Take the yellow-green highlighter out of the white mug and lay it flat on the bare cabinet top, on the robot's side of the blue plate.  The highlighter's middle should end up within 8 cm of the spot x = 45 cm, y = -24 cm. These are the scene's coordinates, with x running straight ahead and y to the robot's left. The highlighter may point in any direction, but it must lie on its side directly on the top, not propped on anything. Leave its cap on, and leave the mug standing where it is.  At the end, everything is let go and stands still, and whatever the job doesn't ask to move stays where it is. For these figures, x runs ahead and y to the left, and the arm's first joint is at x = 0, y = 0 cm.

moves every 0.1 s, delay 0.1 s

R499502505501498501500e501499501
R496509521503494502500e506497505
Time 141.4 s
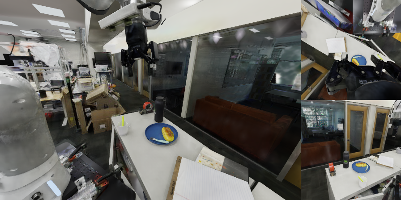C520 R492519347511599488416515552088e394452278

R490520544506487504500e512493511
R482533570510480507500e520489519
R473545591513475509500e527485528
R465554604515471511500e533482537
R458561609517470511500e537481545
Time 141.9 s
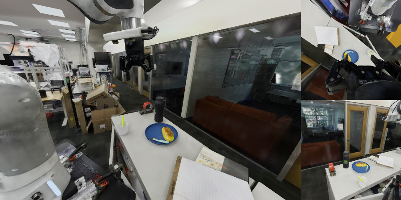C520 R486528368506600502407505535088e398450282

R453567608518471510500e538483552
R450571600518473509500e537485557
R450574588517477506500e535489561
R454575573515480503500e531493563
R460576557512484500500e527497563
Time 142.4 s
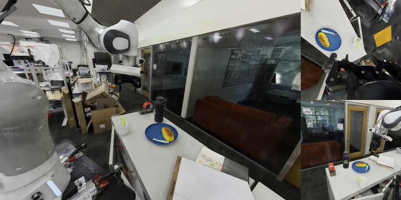C520 R466553406490596525401489500088e410444299

R467574540509488497500e522501561
R474570524506491494500e518504558
R481564511503493492500e513506552
R487555501501494491500e509507544
R493543497500495492500e506506535
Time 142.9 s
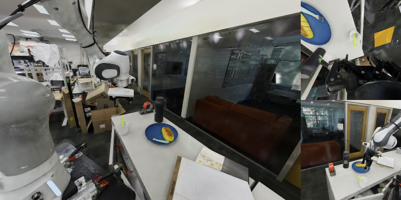C520 R454579417489594533401494486088e418444318

R497528496500497494500e504505524
R500515499501498496500e502503514
R501505501501499497500
R501501502
R500499502
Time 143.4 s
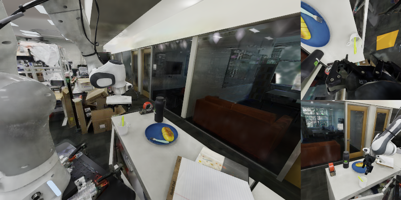C520 R452588416494595532401499483088e419446327

R500500502
hold
hold
hold
hold
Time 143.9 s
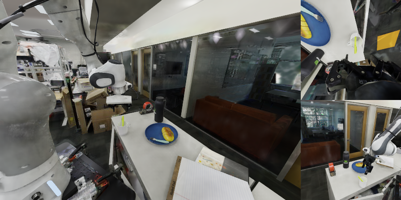C520 R452588416495594532401500483088e419446327

hold
hold
hold
R502513507500501501500
R504525513500502500500
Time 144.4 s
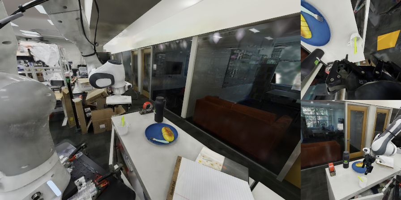C520 R452588416495594533401500483088e419446328

R504534517499503500483
R504538520499503500483
R504536520499502500486
R505525517
R506519516500501500469
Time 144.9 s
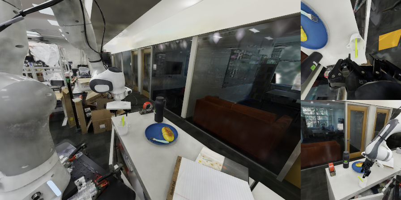C520 R452599419496595532401500486071e422450339

R506514515501501501469
R505512514501501501472
R506510513501500501481
R506510512501500500491
R506509512
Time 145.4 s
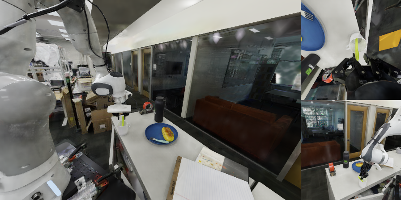C520 R452605421496595531401500486039e424454346

R506509511
R506508511
R506505510
R506502510
R506500509
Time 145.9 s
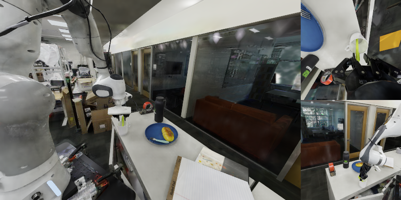C520 R452608422496595531401501486039e425456350

R506498508
R506498508
R506498507
R506498506
R504499504
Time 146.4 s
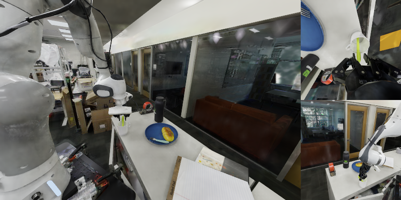C520 R453608423496595532401501486039e426456350

R501500502
R498500501
R497500500
R498500500
hold
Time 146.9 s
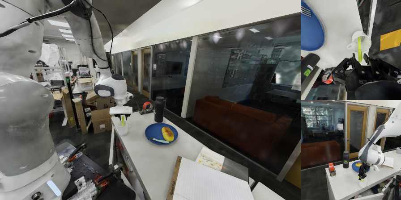C520 R453608424496595532401501487039e427457350

hold
hold
R499500500500500501460
R499499500500500501460
R499499500500500501463
R500499499500500501473
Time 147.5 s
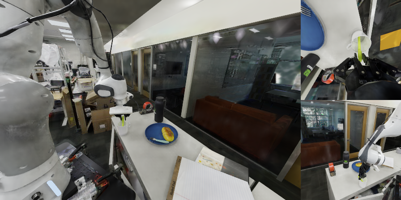C520 R453608424496595532401501486022e427457350

R500499499500500500482
R500498499500500500484
R500488500500500500484
R500477500500500500484
R499456504
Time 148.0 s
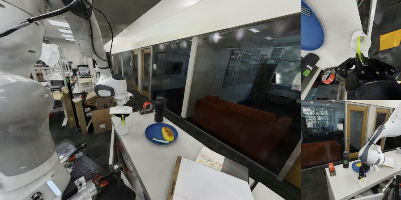C520 R454608425496595532401500486015e426456349

R496437506
R491423507
R487417505
R487438499
R489463493
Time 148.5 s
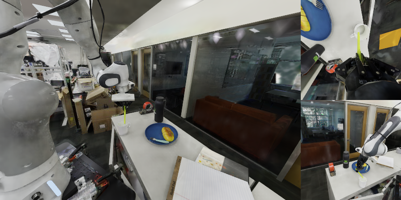C520 R455587431496595532401501485015e422449337

R491485490
R492499490
R493502493
R493501495
R495499498
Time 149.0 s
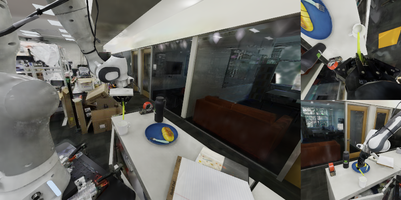C520 R454581430496595532401500486015e420447329

R497497499
R499496500
R501497499
R501498499
hold
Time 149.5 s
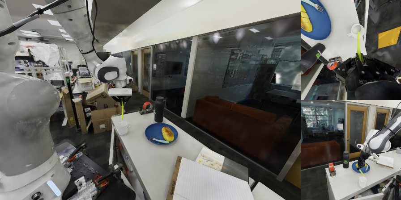C520 R452580429496595532401500486015e419446328

hold
hold
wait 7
R511502490496495497490
R521502479492490494490
R523502477491490494490
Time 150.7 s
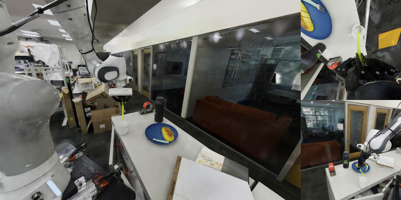C520 R454580428497595531401502483015e420446328

R527502470489489494490
R529502466488488494490
R524501471489490495490
R526502468488490495490
R527503466487488494490
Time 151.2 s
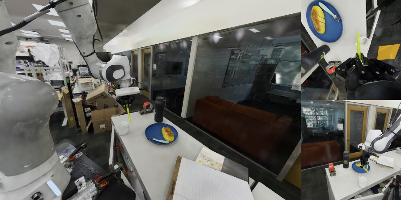C520 R464583419504598519406510467015e422446326

R523502471489490495490
R526503469488489494490
R529505467487487493490
R525505471489489494490
R528508469488488494490
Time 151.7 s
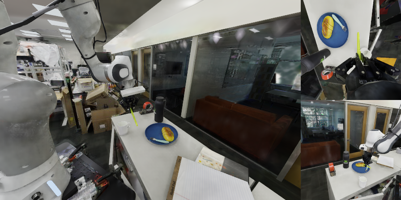C520 R472585409511599507413513452015e423446326

R530511467487486493490
R527511471488488494490
R529515470487487493490
R532518468486486492490
R528516473488488494490
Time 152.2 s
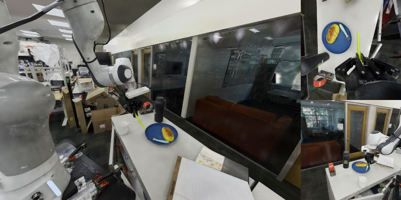C520 R481588400521598498424515437015e425446326

R529519472487489493490
R531521471486488492490
R527519476488490493490
R529523476488490492490
R531526476488488491490
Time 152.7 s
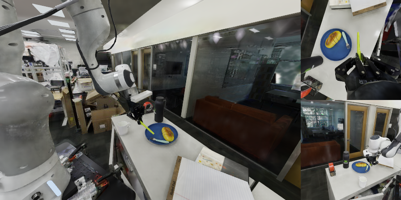C520 R489594389531594488438511423015e428448330

R528523481490490492490
R529528483489490492490
R530532484489489491490
R527528489491491492490
R525535490491491493490
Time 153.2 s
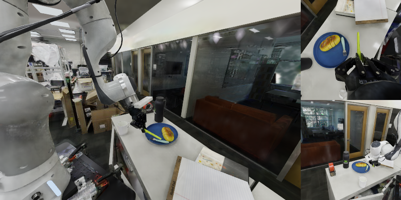C520 R497603380543588481452505412015e432452337

R524539492492491493490
R523538494493492493490
R520540496495496495490
R517538499497499497490
R516535502
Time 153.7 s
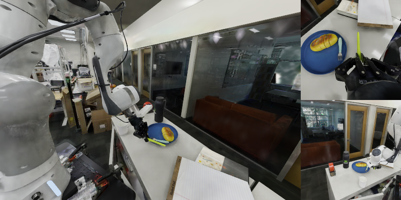C520 R501614375550584479462499408015e437459349

R515531503
R514524503
R512520503
R511517504
R510515504
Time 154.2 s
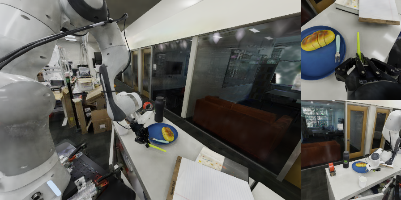C520 R503623375550583478462498407015e440465357

R510515504
R509515504
R509515504
R509513504
R509510504
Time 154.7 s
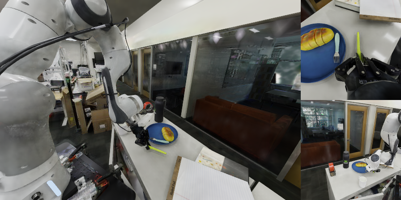C520 R503627375550583478462498408015e441469360

R508507504
R508505504
R508504504
R507504503
R505503502
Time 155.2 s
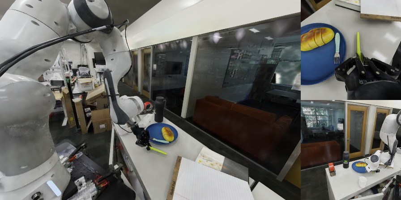C520 R504629375551583478462499408015e441470362

R502502500
R500500500
hold
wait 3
R499500500500500500514
R499499500500500500509
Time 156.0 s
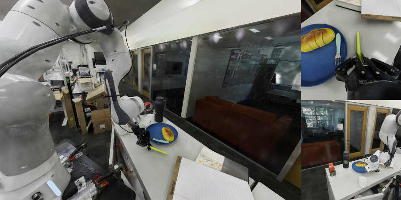C520 R505629376552583478462499408015e442471362

R499499500500500500523
R499499500500500500515
R498489500500500500524
R496480501500500500517
R492458502500500500527
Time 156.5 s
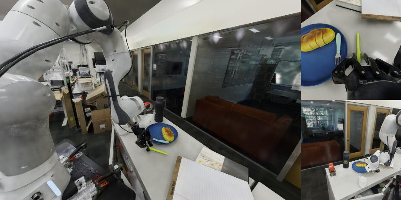C520 R505629376552583478462499408045e441470361

R488437502500500500519
R484420500499500500538
R481411497498500500529
R482431492498500501520
R483454487498500502511
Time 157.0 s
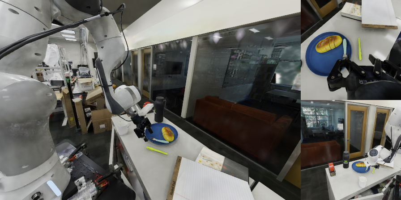C520 R504611381553582480462502408081e436459351

R486477484497500502500
R489490484496500502500
R492495486496500502500
R495495489496500502500
R496493492497500501500
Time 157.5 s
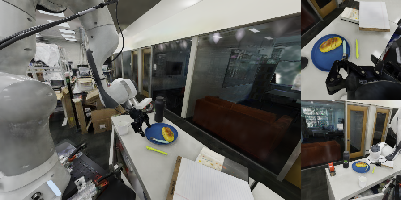C520 R501604379552583479462501408088e432453341

R497493496
R498494499
R499497500
hold
hold
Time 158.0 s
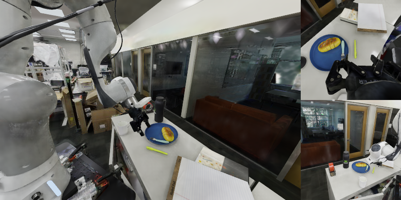C520 R500601378552583478462499408088e431452339

R501502500
R501502500
R501502500
R501502500
R501502501
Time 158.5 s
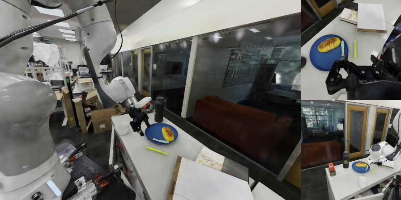C520 R500601378552583478462499408088e431452339

R501502501
R501502501
R501502501
R501502501
R501502501
R501502501
R501502501
R501501502
R501500502
R501500502
R501500502
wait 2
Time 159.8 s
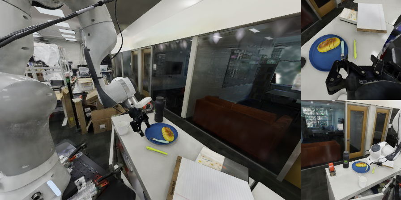C520 R500602377552583477462499408088e432452339

hold
hold
hold
hold
hold
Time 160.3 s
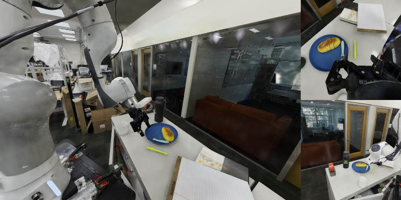C520 R500602378552583477462499408088e432452339

hold
hold
hold
hold
hold
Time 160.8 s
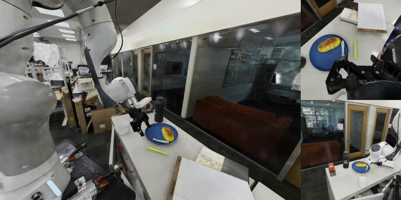C520 R500602378551583478462499408088e432452339

done
